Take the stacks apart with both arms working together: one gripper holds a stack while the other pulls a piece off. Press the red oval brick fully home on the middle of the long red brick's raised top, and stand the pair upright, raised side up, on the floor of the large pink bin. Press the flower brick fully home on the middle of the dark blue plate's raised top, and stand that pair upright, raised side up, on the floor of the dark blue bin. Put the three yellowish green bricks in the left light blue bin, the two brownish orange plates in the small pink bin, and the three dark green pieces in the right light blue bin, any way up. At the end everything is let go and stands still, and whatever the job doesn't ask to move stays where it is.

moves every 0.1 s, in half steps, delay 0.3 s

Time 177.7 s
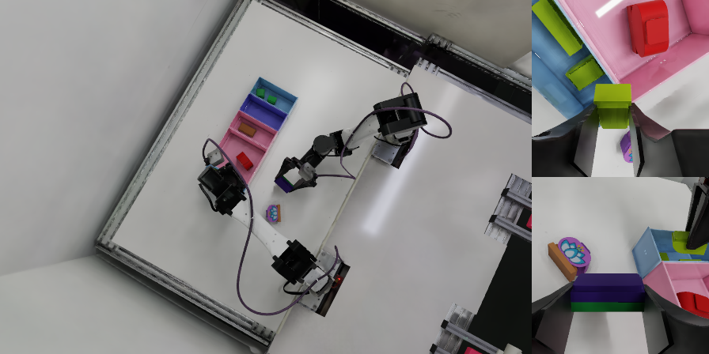C583 R516803275432513427428470562063 L474806281495588547585479548031

L453496499493500518490
L457496497492500517490
L455494498495500518490
L457494497494500516490
L464496492494500516490
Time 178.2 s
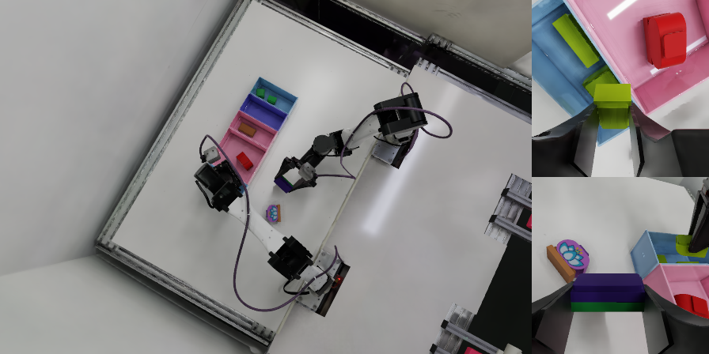C583 R516802275432513427428469562063 L470807283492589546586484548031

L467494495493500514490
L473492492495500513490
L475490494495500513490
L479490492496500511490
L480490494496500511490
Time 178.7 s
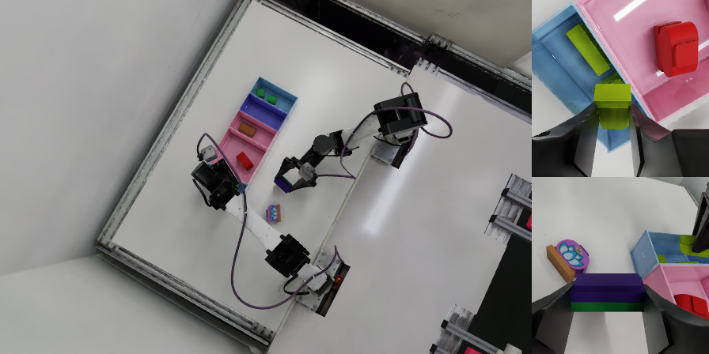C583 R516802275432513427428469562063 L466808283489589545587487548031

L480490494496500511490
L482490495496500511490
L487494495496500506490
L493498494
hold
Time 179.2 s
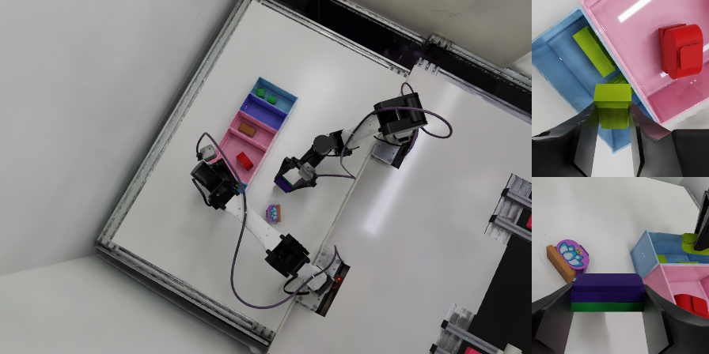C583 R516802275432513427428469562063 L465807283486589544588491547031

L503502497
L505504498
L504504500
L504502500
L503502501
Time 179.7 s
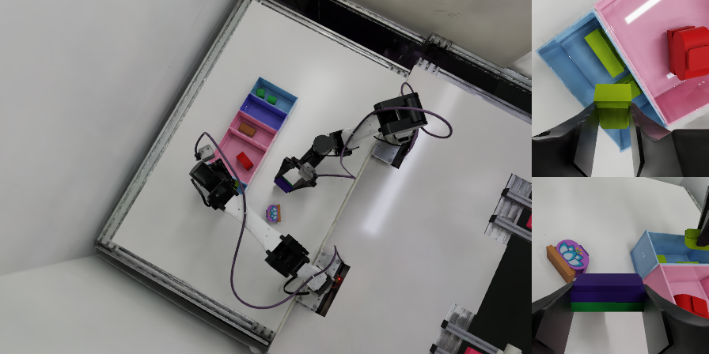C583 R516802275432512427428469562063 L463806282484589543588493548031

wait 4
L503500501
L504504498
L505508496
L506512493
L507522490
L508528488
L504536489
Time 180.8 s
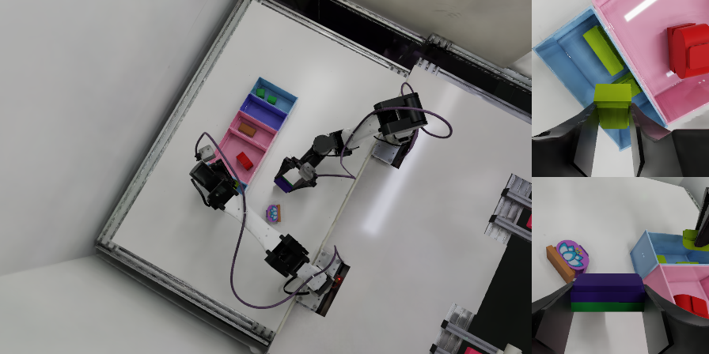C583 R516802275432512427428469562063 L463807282485589542588493548031

L500540496
L497534499506500504490
L498528501507500506490
L499516503506500504490
L499506503506500504490
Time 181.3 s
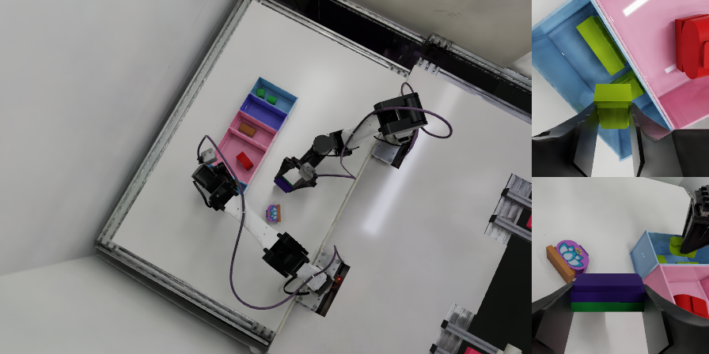C583 R516802275432512427428469562063 L465815280486590540587492548031

L497496503506500504514
L500496500503500503508
L504498498503500501506
L503498497
L503498497
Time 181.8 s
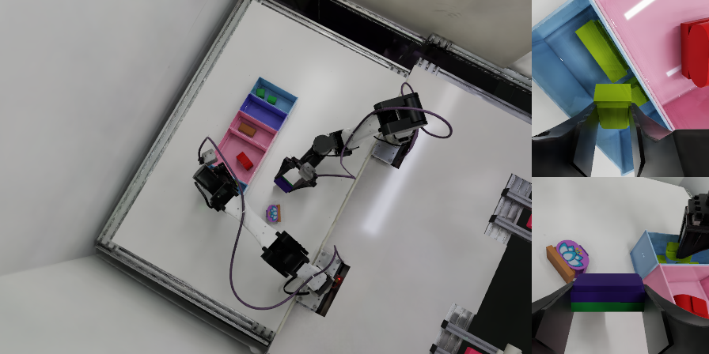C583 R516802275432512427428469562063 L464817281485590542587492548036

L504494498
L500490500
L499486503
L499484503
L507460501504500500500
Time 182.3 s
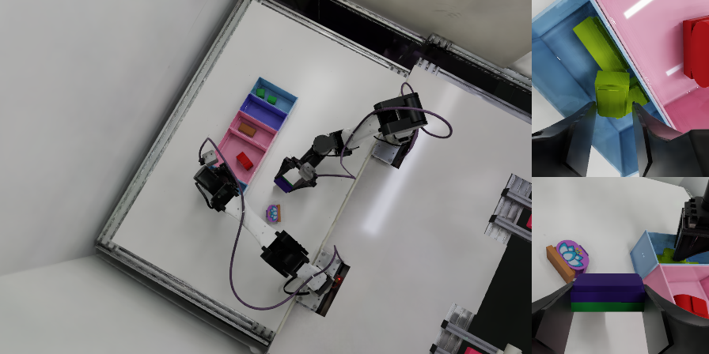C583 R516802275432512427428469562063 L465819280486590541587492548038

L514438498503500497500
L547416492505500487500
L577400490507498477500
L594406489510496474500
L603420489510496469500
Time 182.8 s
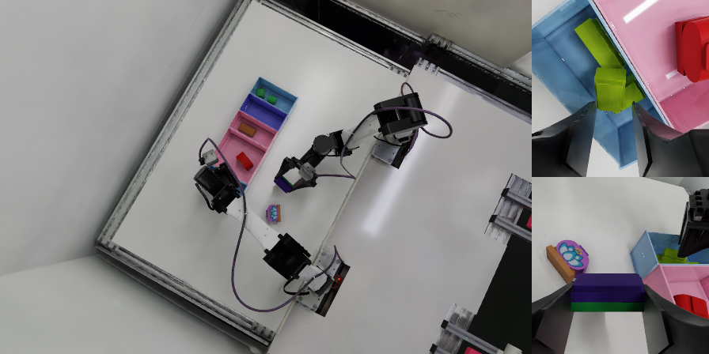C583 R516802275432512427428469562063 L466813280486589544588491547038

L607446490510496467500
L590484491501498469500
L594502491500498465514
L596504490502498464514
L611498488503496462511
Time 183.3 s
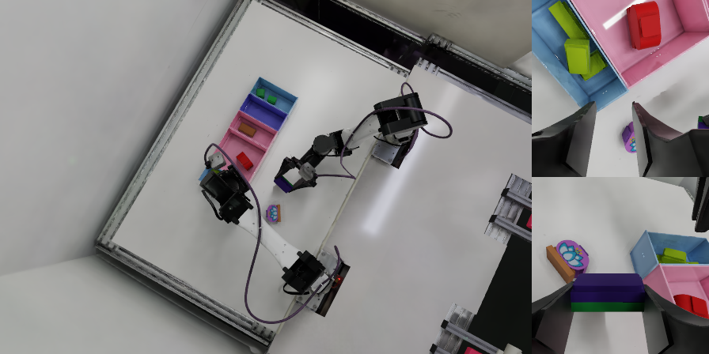C583 R516802275432512427428469562063 L478795278492585552586479547038

L589492493504498470500
L589492498507498471500
L586506497507498471500
L591518492503498468500
L579512500505498472500
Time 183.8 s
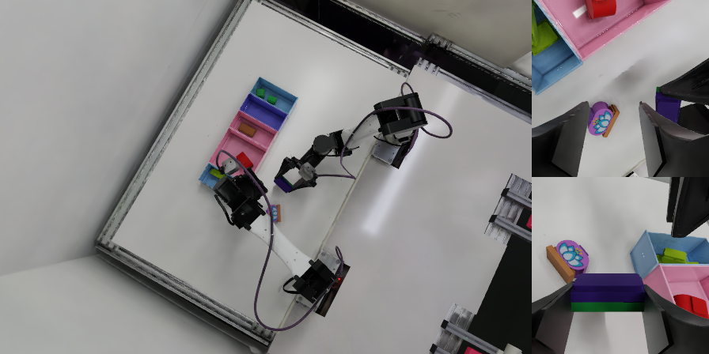C583 R516802275432512427428469562063 L492793276504583555581465547052

L552506510506498480500
L542508510505498482500
L539512509504498485500
L540516506502500486500
L537516505502500486500
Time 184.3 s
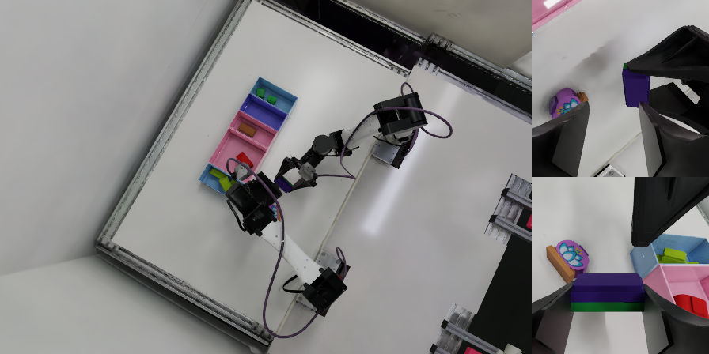C583 R516802275432512427428469562063 L505794273514580558575453547052

L532512508501500488500
L527512508501500488500
L529514507501500488500
L529514507501500488500
L525512506500500489500
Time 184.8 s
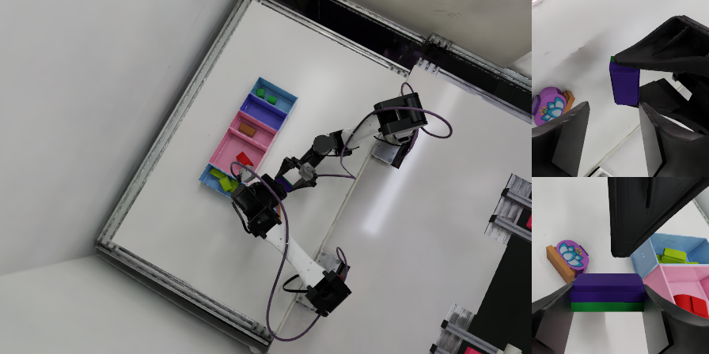C583 R516802275432512427428469562063 L510795273517578561572448546052

L518510507500500491500
L512508508499502492500
L511510506497502493500
L511508506497502493500
L511508506497502493500
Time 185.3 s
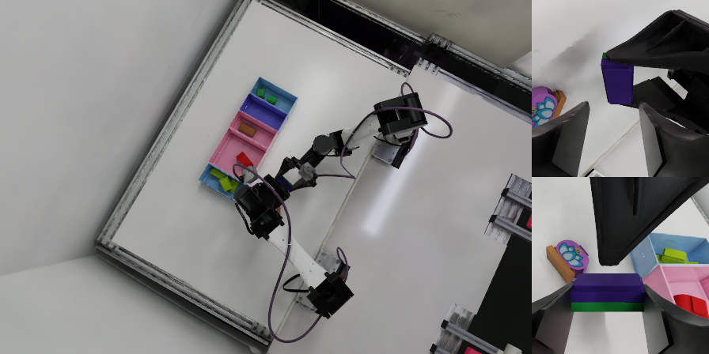C583 R516802275432512427428469562063 L513796273519576562570446546052

L511508504497502493500
L508508503498500495500
L503510503
L501510502
L500508500
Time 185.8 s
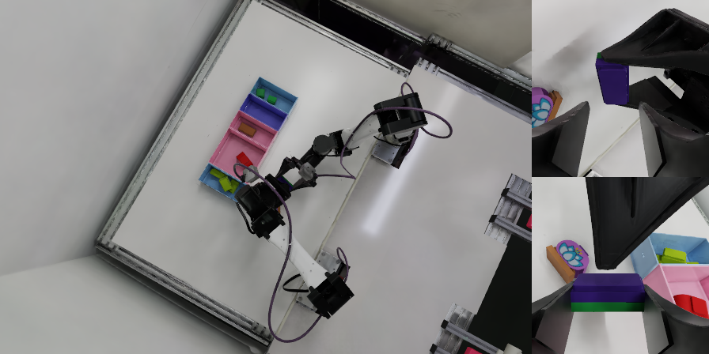C583 R516802275432512427428469562063 L514796274520576562570445545052

hold
hold
hold
hold
L502504504499500498500
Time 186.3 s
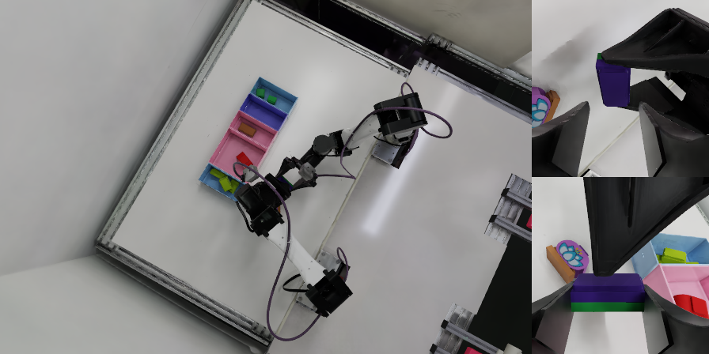C583 R516802275432512427428469562063 L514797274521576561569444546052

L505512506
L507518510500500496500
L506520513
L506524513
L504524509500500496500
L507522510
L505522511
L507520510
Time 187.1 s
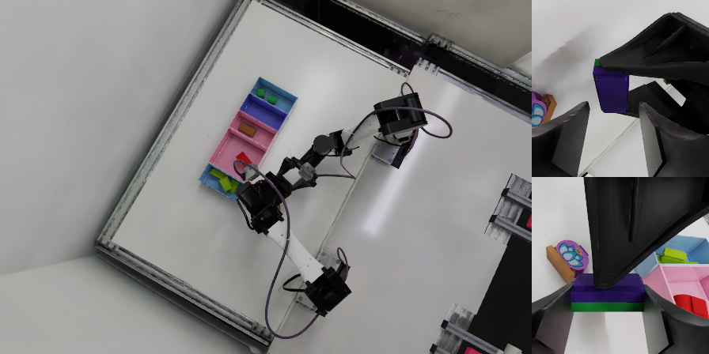C583 R516802275432512427428469562063 L515799275523576561568443546052

L505516506
L502514504
L500512500
L500512500
L502510499
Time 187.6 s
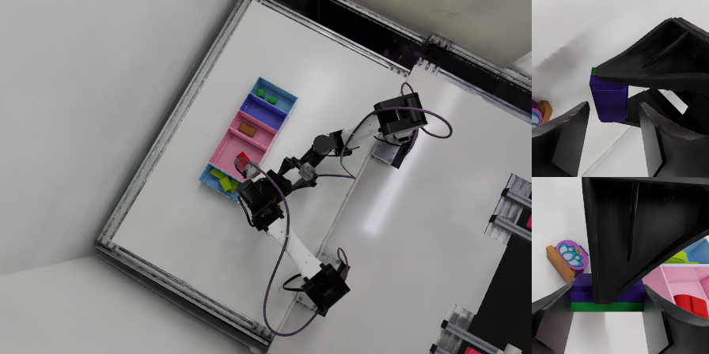C583 R516802275432512427428469562063 L516801277524575561567442546052

L501512497
L501510497
L502506499
hold
hold
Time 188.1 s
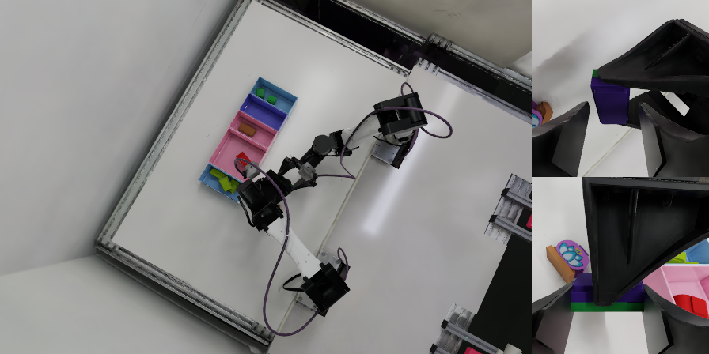C583 R516802275432512427428469562063 L516802277524575561567442546052

hold
hold
hold
L500500500500500500468
L500500500500500500468
L500500500498500501477
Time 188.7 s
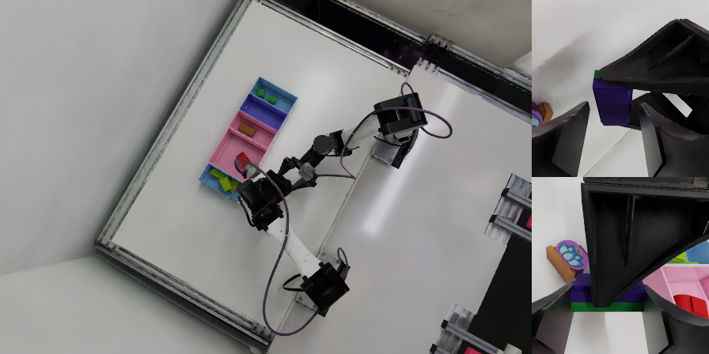C583 R516802275432512427428469562063 L516802277524575561567442546052

L499500498498500501491
L499500498498500501491
L499500498498500501491
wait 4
R502500499500500500517
R500500500500500500517
R500500500500500500515
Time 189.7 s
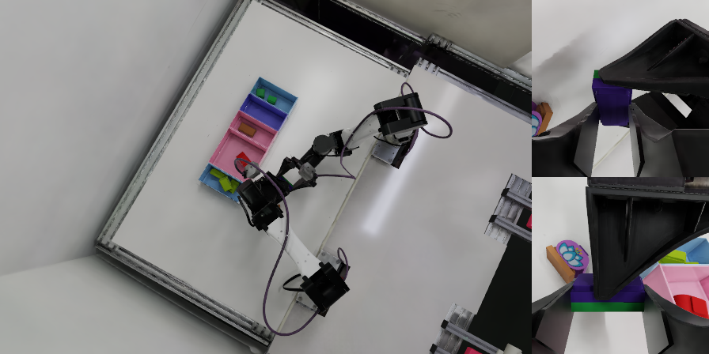C583 R516802275432512427428469562063 L516802277524575561567441546031

R502502499 L496498502
L495498502
L495496502
L495496504
R503504501 L495496504
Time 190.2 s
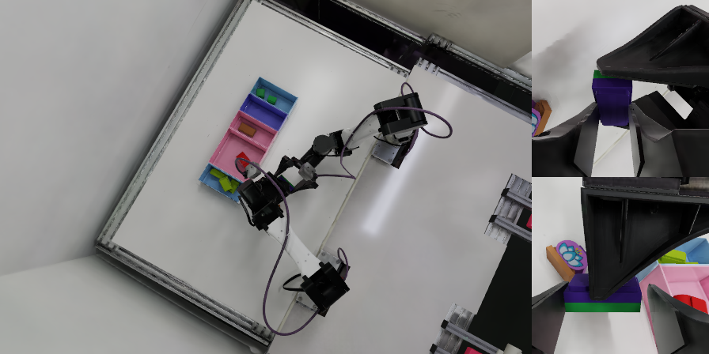C583 R516802275432512427428469562079 L517803277524576560567442547031

R504506505496500502500 L495496504
R506510508495500502500 L497496503
R508516514495500502500 L497496503
R510522513 L497496503
R511518510493498499500 L497496503
R511514506493496499500 L497496503
